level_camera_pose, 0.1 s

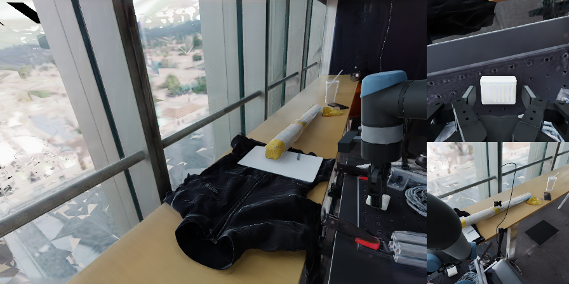R 393 379 431, 12 99 -12, 69 0 72, 65. Camera 474, -3 41 91, 100 8 0
R598595358512599488569500572065

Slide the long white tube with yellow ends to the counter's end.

R598595358512599488569500572067
